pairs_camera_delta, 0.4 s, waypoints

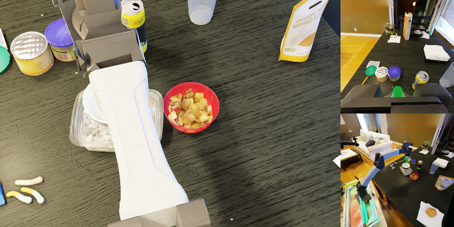R -150 -155 732, -41 -48 77, 89 -41 22, 18. Camera 788, 0 -54 -84

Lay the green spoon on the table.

position x=+49 y=+75 z=-1 rotation rx=-11.0 ry=+2.3 rz=-23.3 grip=-18
